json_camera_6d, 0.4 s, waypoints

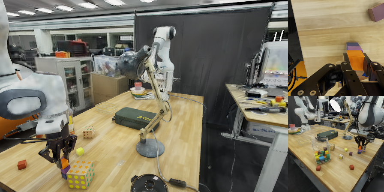R -316 257 552, -2 96 28, 46 -24 85, 25. Camera 490, 2 -95 -30
{"arm": {"position": [-0.316, 0.257, 0.552], "rotation": [-0.888, -0.149, 0.434, 0.459, -0.244, 0.855], "gripper": 0.025}}

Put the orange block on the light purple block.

{"arm": {"position": [-0.313, 0.257, 0.553], "rotation": [-0.890, -0.148, 0.431, 0.456, -0.252, 0.854], "gripper": 0.000}}
